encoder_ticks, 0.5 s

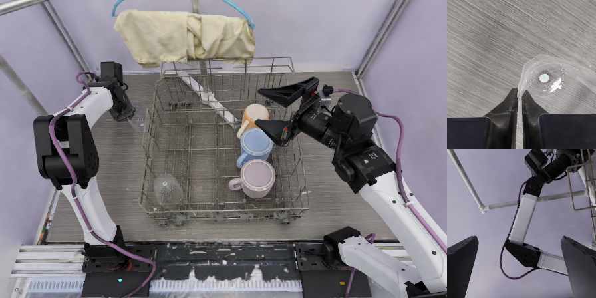R joints 20 55 52 -5 -24 94, 273 -94 371, 70 70 -13, -19 1 -98, 87. L joints 2 116 88 -32 -13 -26, 472 349 78, 46 24 -85, 51 -86 3, 6. Camera -111 -6 856, 50 1 -87, -1 -100 -1
2281,2673,2641,1986,1774,3119,87,2069,3373,3049,1681,1905,1757,6

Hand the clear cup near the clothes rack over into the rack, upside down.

2346,2694,2646,2005,1837,3129,88,2064,3248,3011,1590,1902,1753,0
